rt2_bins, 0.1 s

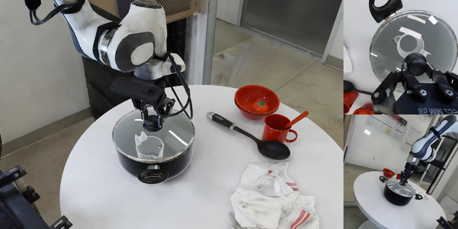R 572 3 155, -1 -1 -100, -26 97 -1, 47. Camera 105 -497 737, 57 52 -63, 67 -74 0

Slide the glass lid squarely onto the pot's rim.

0 128 128 128 128 128 128 235
